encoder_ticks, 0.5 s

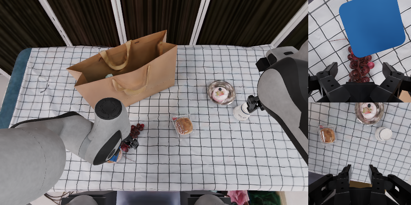R joints 1 -35 -17 -149 -10 112 -65, 336 -356 311, -5 2 -100, 20 -98 -3, 34. L joints -31 -6 2 -167 0 157 138, 281 96 76, -6 3 -100, 53 85 -1, 85. Camera 131 -28 860, 37 -1 -93, -1 -100 0
2064,1650,1858,356,1934,3320,1309,34,1700,1981,2075,145,2049,3838,3622,85

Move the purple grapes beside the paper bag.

2066,1650,1856,356,1934,3320,1309,34,1699,2024,2069,143,2066,3873,3611,85
